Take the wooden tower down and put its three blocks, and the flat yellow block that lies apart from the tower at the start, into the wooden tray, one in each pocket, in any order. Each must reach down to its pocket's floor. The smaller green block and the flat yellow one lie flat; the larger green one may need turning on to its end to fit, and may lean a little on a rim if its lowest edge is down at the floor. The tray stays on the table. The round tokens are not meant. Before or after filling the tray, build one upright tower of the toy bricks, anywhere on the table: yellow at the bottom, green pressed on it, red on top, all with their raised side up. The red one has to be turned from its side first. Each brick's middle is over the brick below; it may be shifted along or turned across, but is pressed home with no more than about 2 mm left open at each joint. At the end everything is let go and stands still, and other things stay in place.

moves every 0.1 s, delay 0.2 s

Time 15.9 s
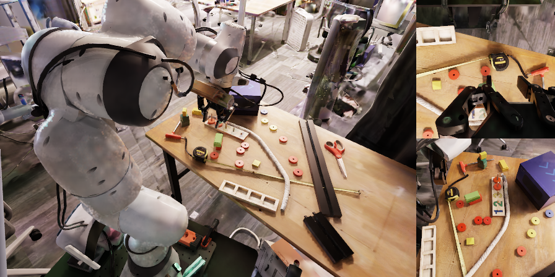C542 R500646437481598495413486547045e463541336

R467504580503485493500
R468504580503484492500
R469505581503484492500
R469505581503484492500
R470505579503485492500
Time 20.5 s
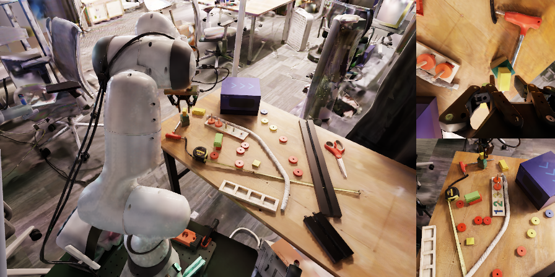C542 R472675491499600499400500506035e467560381

R499498499
hold
hold
hold
hold
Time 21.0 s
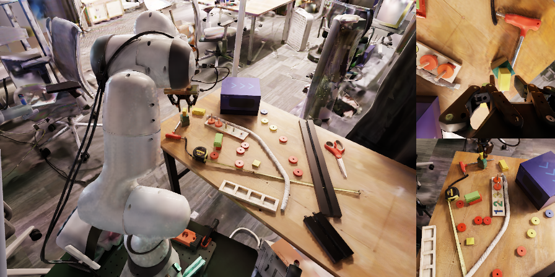C542 R473674490500600500400500506035e467559380

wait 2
R499501501500500500465
R499501501500500500465
R499501501500500500469
R499501501500500500479
R500501501500501500485
R500501501500501500485
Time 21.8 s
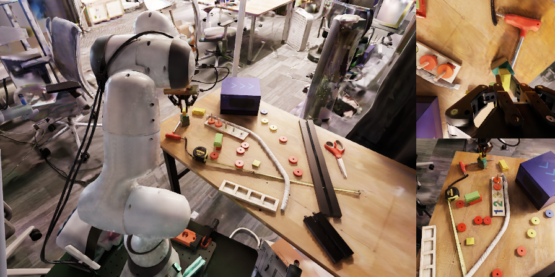C542 R472674490500600500400500506015e467558380

R500501501500501500485
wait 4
R501488499
R503476496
R516471476500503500490
R528468456499505500490
R540477433498506500490
R546487418498506500490
R547495411499506500490
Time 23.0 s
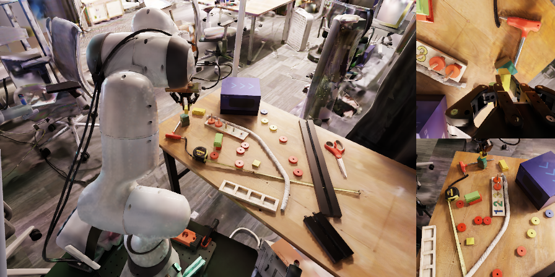C542 R478669485500600501401500511015e467555374

R545500412500505500490
R543502413501505500490
R542502415501505500490
R542501416502505500490
R542500418502505500490
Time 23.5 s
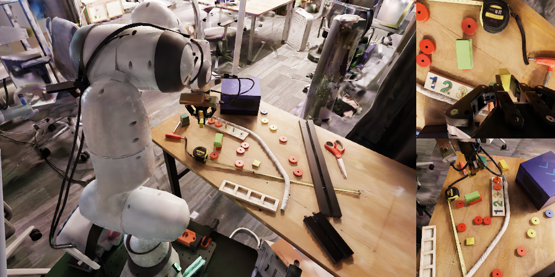C542 R497670457500600498402500521015e468546357

R541500419502505500490
R541500420502504500490
R541501421502504499490
R541501422502504499490
R542501423502504499490
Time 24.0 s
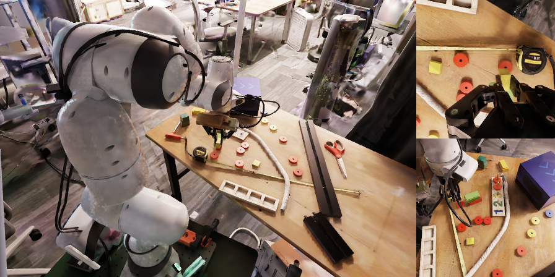C542 R514673429498600498405499530015e467542342

R543501423502504498490
R545501423501504497490
R545502423501504497490
R543505427501503497490
R541508431500503497490
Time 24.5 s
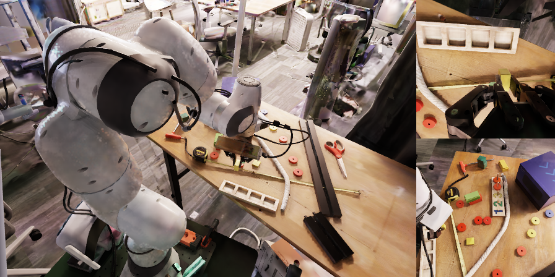C542 R531675401497600499408498540015e466541331

R530513449500501497490
R520518465500499497490
R511514482499498497490
R506510491498497498490
R505505495498497498490
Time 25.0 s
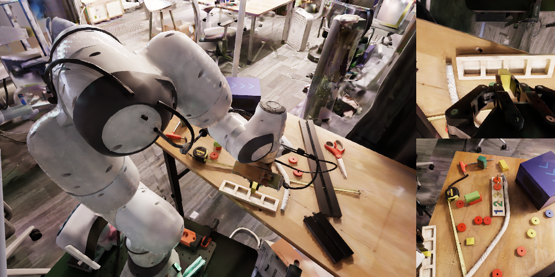C542 R541680384498600502411497545015e467541327

R506502496498497498490
R506500496499497498490
R506500497499497498490
R505500496499497498490
R504500497499498498490
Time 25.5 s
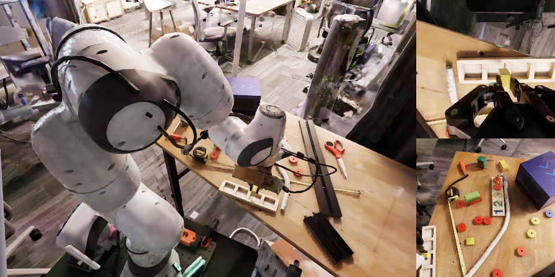C542 R541681383498600501410498544015e468541328

R502500498
hold
hold
hold
hold
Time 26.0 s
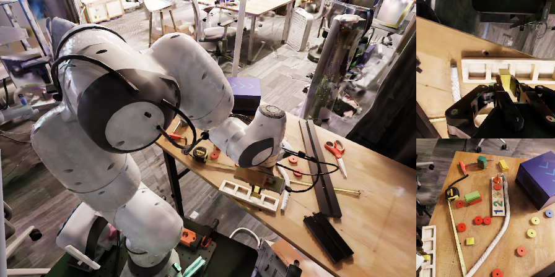C542 R543681382500600500409500542015e468541329

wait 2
R500506499
R500510499
R500513499
R500514499
R500513500
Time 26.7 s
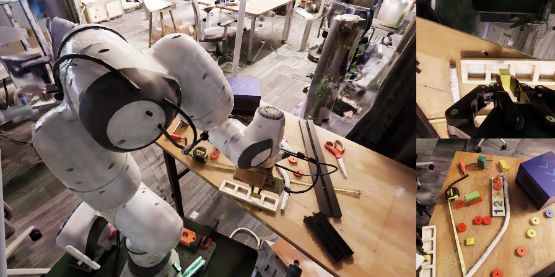C542 R542683382501600500409500542016e469541330

R500512500
R500511501
R500511502
R500508502
R500505502
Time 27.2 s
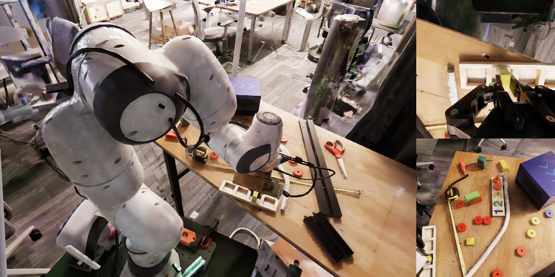C542 R543687381501600499409501542016e471541333

R499502503
R499500503
R500499503
R500499503
R500499503
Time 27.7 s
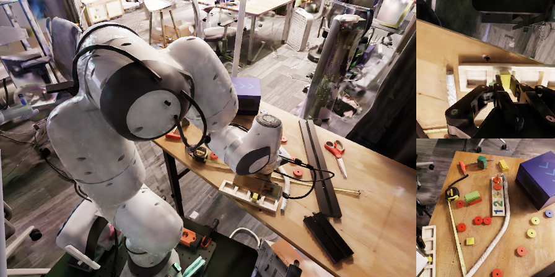C542 R542689381501600499409501542016e472542334

R500499503
R500499502
hold
hold
hold
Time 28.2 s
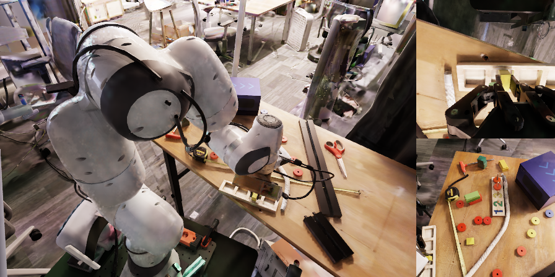C542 R542689382500600500409500542016e472542334

hold
hold
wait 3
R500500500500500500535
R500500500500500500535
R500500500500500500534
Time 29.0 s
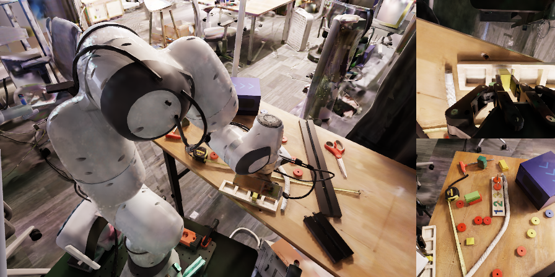C542 R542689382500600500409500543016e472542334

R500500500500500500525
R500500500500500500516
R500500500500500500506
hold
hold
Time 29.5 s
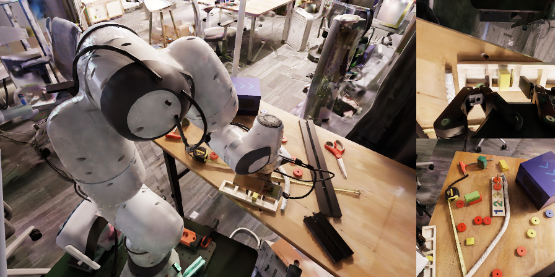C542 R542689382500600500409500543051e472542333

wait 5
R499488501
R497476503500502500500
R484467521500505501500
R471461538500508501500
R458466555499510500500
R450474563499511500500
R448482565498511500500
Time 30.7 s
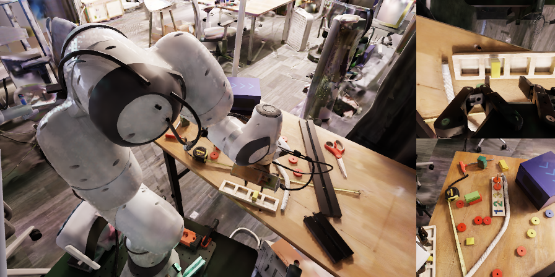C542 R538680391500600502412499547050e468541331

R449488564498512501500
R451491564498513501500
R453493565497513501500
R454495567497513502500
R454497568497514502500
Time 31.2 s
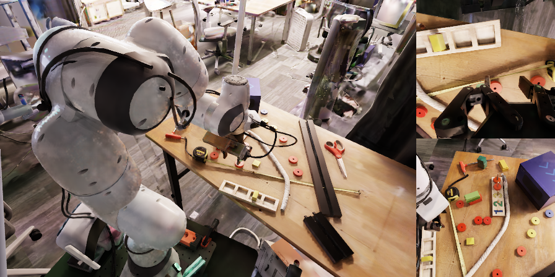C542 R519674417501600503418499558050e464541334

R454498569497514502500
R454498569496514502500
R454498570496513502500
R455498571496513502500
R455499571497513501500
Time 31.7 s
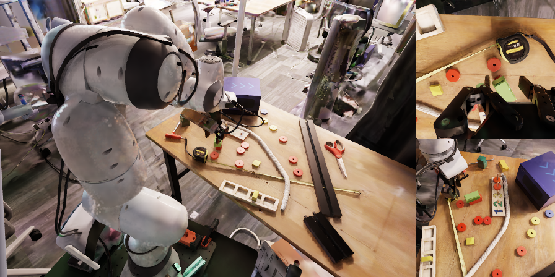C542 R502671442501600503427498568050e465543346

R456499571496514501500
R456499571496514500500
R458499571496513500500
R461501569496512499500
R463502567496512499500
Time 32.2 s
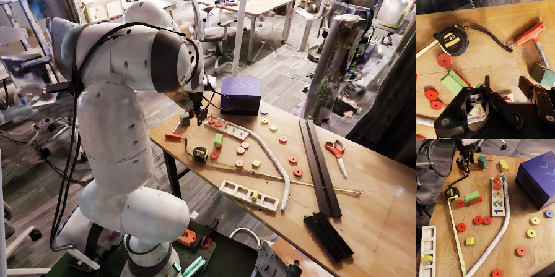C542 R483668468498600503438496578050e466547361

R473509554496510498500
R481514541496508498500
R493514525496506498500
R500511512497504498500
R504506505497503498500
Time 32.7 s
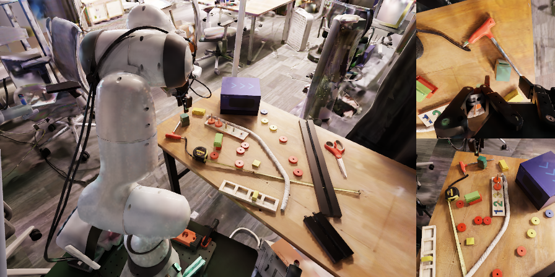C542 R471669487498600502446497584050e466554374

R505502500497502498500
R505500499497502497500
R504500498497502497500
R503501499498502498500
R501502499
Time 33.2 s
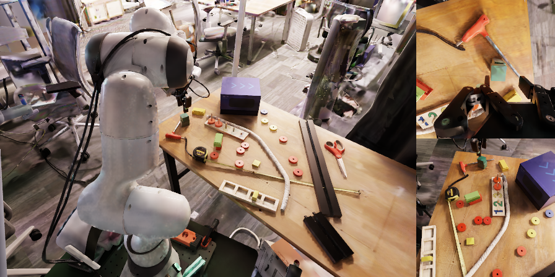C542 R472670488499600501447499585050e466557377

R500502500
hold
hold
hold
hold
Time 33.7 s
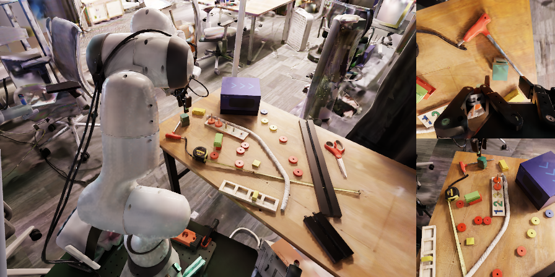C542 R472671488500600500448500585050e466557378

hold
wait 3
R499508499
R500514499
R500519498
R500519499
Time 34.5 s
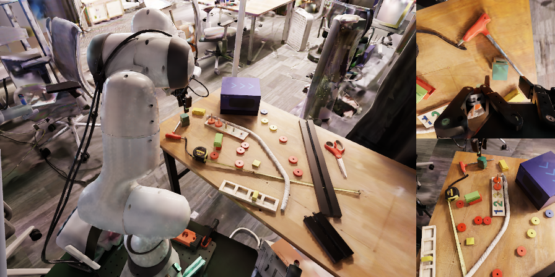C542 R472671488500600499448500586050e467557379

R500518501
R500515502
R500514503
R501513502
R501513502
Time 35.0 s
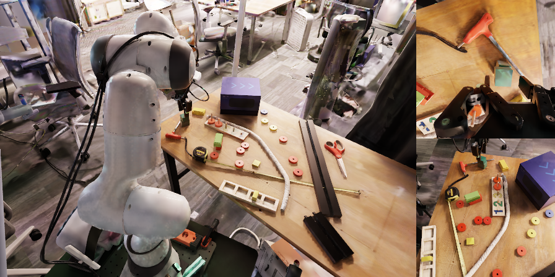C542 R472676487499600497448502585050e467559381

R501513502
R501511501
R501508501
R501505501
R501504501503500499500
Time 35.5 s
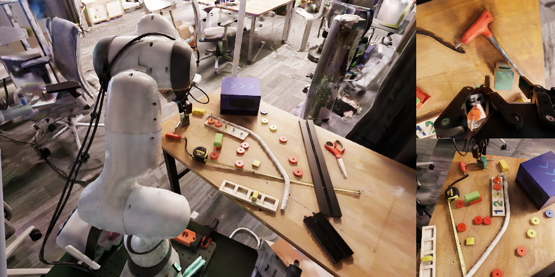C542 R471680488499600497448502585050e467560382

R501503501503500499500
R501503501503500500500
R501503499
R501502498
R501500498
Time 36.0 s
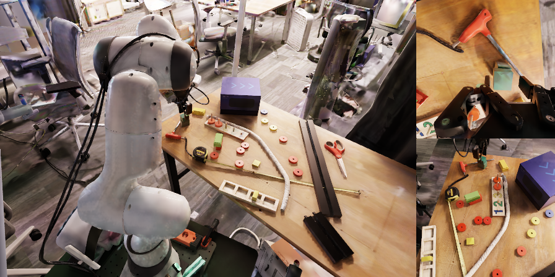C542 R471680488499600499447500585050e467560382

R501498498
R501497498
R500497499
R499497498
R499497498
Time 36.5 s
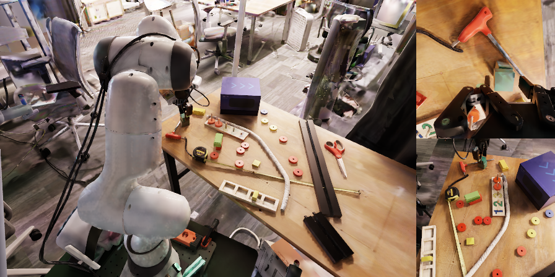C542 R472681488500600500448500585050e467560382

R499498498
R499499499
hold
hold
hold
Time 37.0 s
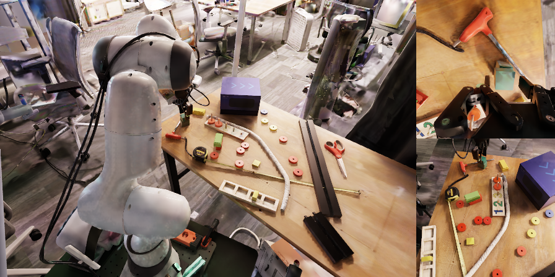C542 R472680488500600500448500585050e467560381

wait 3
R499500500500500500460
R499500500500500500460
R499500500500500500460
R500500500500500500464
R500500500500500500470
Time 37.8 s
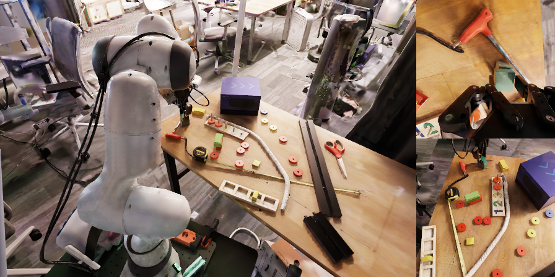C542 R472680488500600500448500585031e467560381

R500500500500500500470
R500500500500500500470
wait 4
R501487499
R501474499500502500490
R514463481499507502490
R526457463499511503490
R540467444498515503490
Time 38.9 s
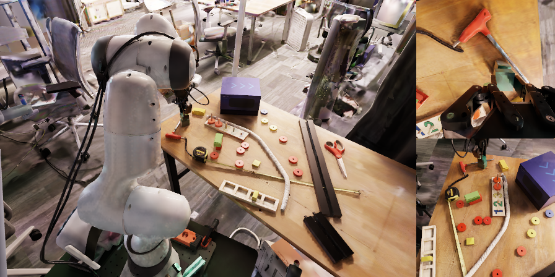C542 R472677488499600501449499586031e467558378

R549479429498516504490
R552492420498517504490
R551499418499517504490
R549501421500517504490
R547501424501516504490
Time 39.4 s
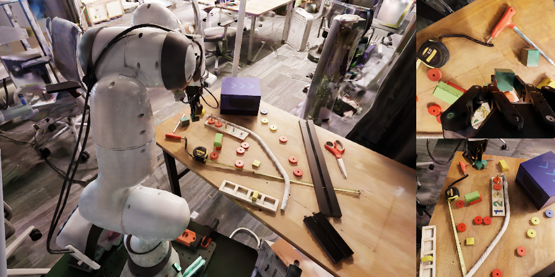C542 R489669467494600499468499595031e468549364

R547500426502516504490
R548499428502516504490
R548499429502516503490
R548499430502516503490
R548499431502516503490
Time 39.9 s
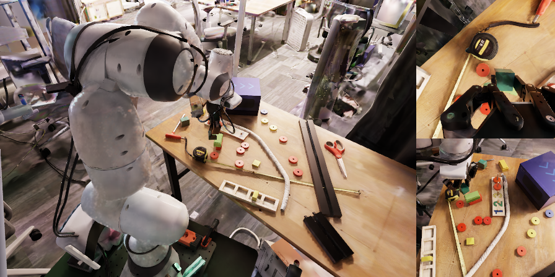C542 R508671439487599500490499600031e469544349

R549499432502516503490
R550499433502516503490
R550499433502516503490
R550499433501516503490
R549499433501516503490
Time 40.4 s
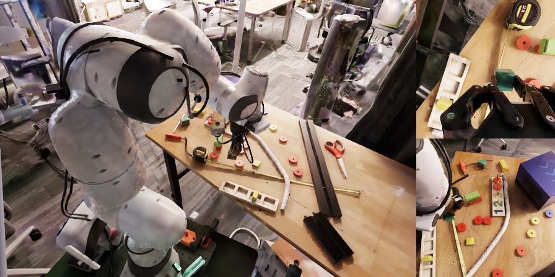C542 R527672413483598504513498599031e469541338

R549499433500516503490
R549499433500516504490
R547505436499515505490
R545512440499514505490
R534521459499510504490
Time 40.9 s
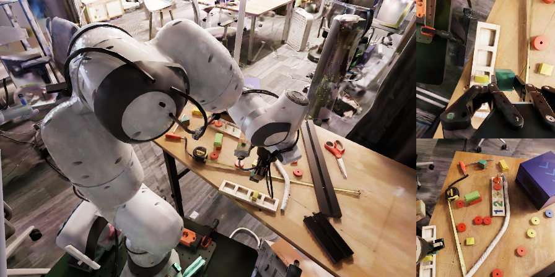C542 R545673387481598510535497594031e471541333

R525529477498506503490
R517524492497502502490
R515517500
R515509502
R516503504
